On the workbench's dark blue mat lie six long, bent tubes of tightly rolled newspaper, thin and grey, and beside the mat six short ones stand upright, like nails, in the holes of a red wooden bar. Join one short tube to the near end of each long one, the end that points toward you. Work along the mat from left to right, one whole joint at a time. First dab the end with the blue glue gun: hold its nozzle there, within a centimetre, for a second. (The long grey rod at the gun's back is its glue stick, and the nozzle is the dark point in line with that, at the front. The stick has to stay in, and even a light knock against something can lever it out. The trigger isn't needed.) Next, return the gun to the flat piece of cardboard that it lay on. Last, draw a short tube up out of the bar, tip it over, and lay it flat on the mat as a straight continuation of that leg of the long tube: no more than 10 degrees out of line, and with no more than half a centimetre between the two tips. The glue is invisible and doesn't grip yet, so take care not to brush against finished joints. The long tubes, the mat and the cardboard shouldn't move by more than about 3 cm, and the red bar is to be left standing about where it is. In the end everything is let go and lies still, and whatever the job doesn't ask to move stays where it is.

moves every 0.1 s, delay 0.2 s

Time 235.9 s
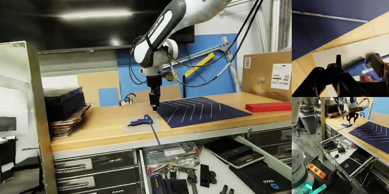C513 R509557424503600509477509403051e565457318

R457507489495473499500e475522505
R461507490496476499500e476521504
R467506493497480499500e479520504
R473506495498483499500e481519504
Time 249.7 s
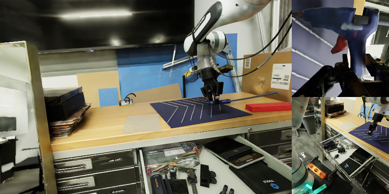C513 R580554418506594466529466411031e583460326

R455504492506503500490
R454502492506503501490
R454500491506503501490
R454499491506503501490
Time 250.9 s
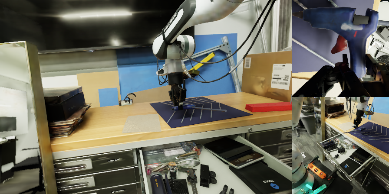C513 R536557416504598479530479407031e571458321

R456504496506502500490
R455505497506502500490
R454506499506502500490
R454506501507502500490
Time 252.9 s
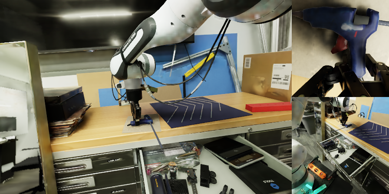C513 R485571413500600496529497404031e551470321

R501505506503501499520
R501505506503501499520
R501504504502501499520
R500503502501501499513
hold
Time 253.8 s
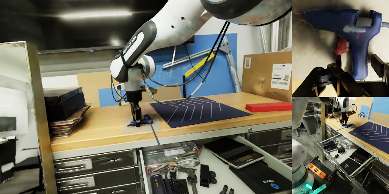C513 R485573414501600499528499404051e552471322

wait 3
R501493499
R501485499
R501473499
R502463497
R503458496
R504457494
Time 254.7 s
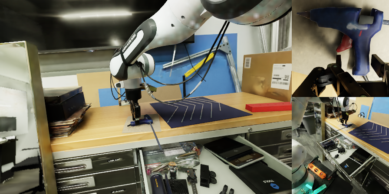C513 R484569416500600500528500404051e552471322

R504469493
R505482493
R505492492
R505497492
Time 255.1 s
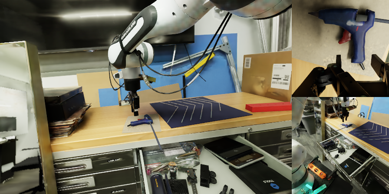C513 R484559416500600501528501404051e553468321

R504497493
R504497493
R504497494
R503496495
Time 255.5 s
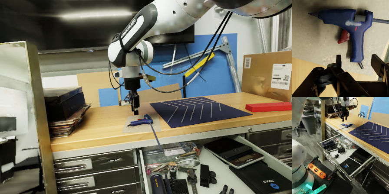C513 R484558416501600500528500404051e553468320

R502497496
R502498496
R502500497
R501501498
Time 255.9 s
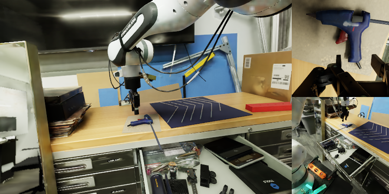C513 R484557415501600499528499404051e553467320

hold
hold
hold
hold
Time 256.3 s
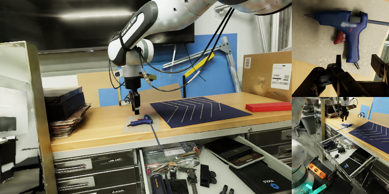C513 R485557414502600499528498404051e553467320

R503500504e501500501
R514500511502501499500e504499502
R531501523505502496500e509498504
R553502537508503493500e515497507
R573502549510505491500e521495509
R590502556512505489500e526494510
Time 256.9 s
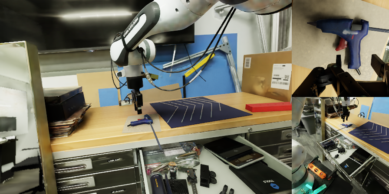C513 R490557418505600501527500404051e555466320

R606500559513506487500e531492510
R619498559514505486500e535490509
R630495556515504484500e538488508
R639492551515503482500e541487505
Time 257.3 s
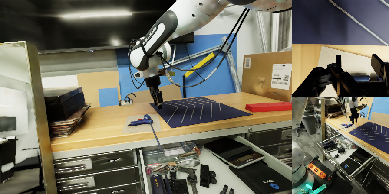C513 R519558435519597512524508403051e562465324

R597494531510502488500e529490502
R599493525510502487500e530489500
R609490522510500485500e533488499
R630488520510499482500e540487497
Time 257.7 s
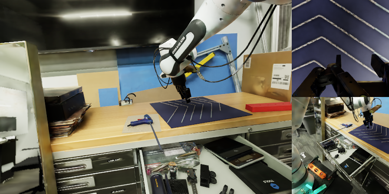C513 R559556450536590524523517404051e574462326

R644489514509498481500e545486496
R602493506506498488500e533490496
R597494499505497488500e532489493
R597493492504495486500e532488490
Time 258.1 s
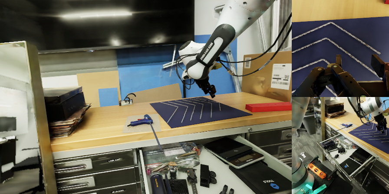C513 R599552457553579532528520406051e585459326

R609493485503494484500e536487488
R615496476501494485500e539487485
R610499469499493487500e539487483
R598501464498493489500e535488482
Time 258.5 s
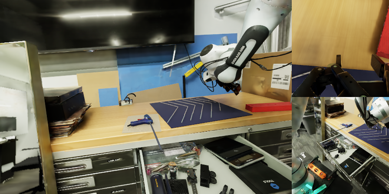C513 R631550455563568537536517408051e596457324

R584503461497493491500e531488481
R571504460496493492500e526489482
R560505461496493493500e522490483
R549505464496494495500e518492484
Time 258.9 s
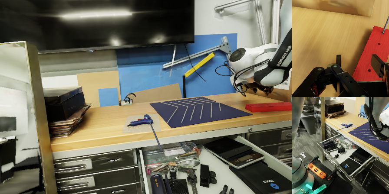C513 R664551444569560540544508411051e607454319

R539504469497495497500e515493487
R529503476498497498500e511495489
R519500485e507496493
R511498493e503498496
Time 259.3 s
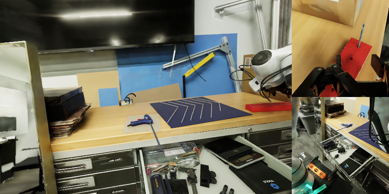C513 R679554432570558541551500414051e613451315

R505497499
R503496502
R504497503
R504497503
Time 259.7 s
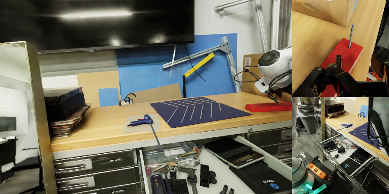C513 R682555429570558541552499414051e615450313

R504497503
R504497503
R504497503
R504498503
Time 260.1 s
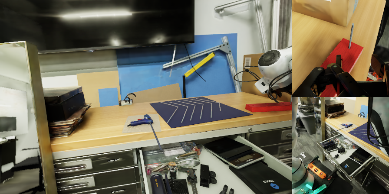C513 R682554429570558542551499414051e614450313

R503499503
R502500503
R501500503
R501501503
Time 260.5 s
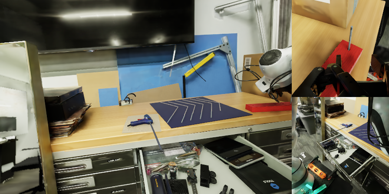C513 R682554429570558542551500414051e615450313

R501502502
R500502502
R500503501
R500503501
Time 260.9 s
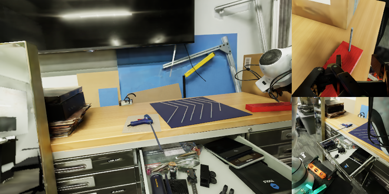C513 R683553429570557542551500414051e615450313

R500503501
R500502501
hold
hold
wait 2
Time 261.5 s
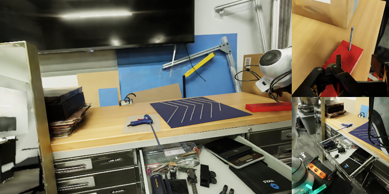C513 R683554430570558542551500414051e615451314

hold
R509506506500500500477
R515512511500500500477
R517513511500500500480
R518515512499499500490
R517513512
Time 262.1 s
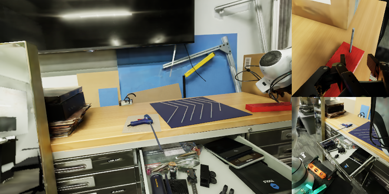C513 R684555431570557542551500414034e616452315

R516511511
R515508510
R513507509
R509504507
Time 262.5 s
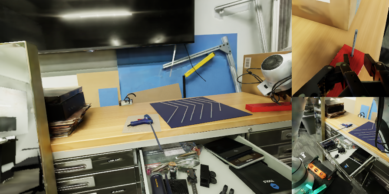C513 R689559434570557542551501414028e618456318

R508504506
R508503505
R509503505
R510503504
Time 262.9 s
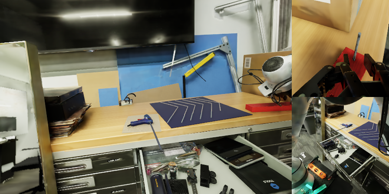C513 R691560436570557542551501414028e620459320

R508503503
R506502502
R504501501
R502501500
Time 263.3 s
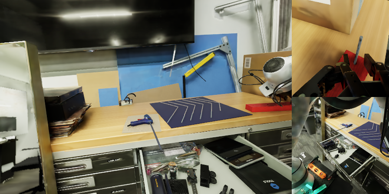C513 R693561437570557543551501414028e621460321

hold
R502500499
hold
hold
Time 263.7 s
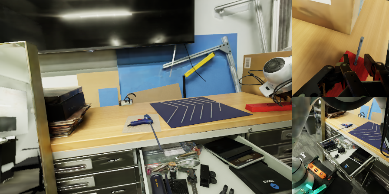C513 R693561437570557543552500414028e621461321

hold
hold
R498501500
R498501500500501500472
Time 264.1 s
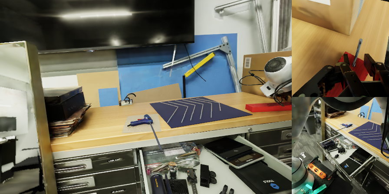C513 R694561437570557543552499415028e621461321

R499501500501501500472
R500501500500501500475
R500500500500501500485
R500499500501501500494
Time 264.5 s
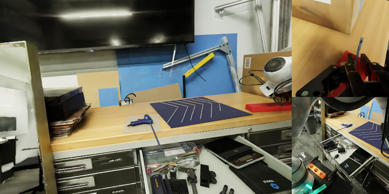C513 R694562437570558542552500415010e621461321

hold
hold
hold
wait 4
R499498496
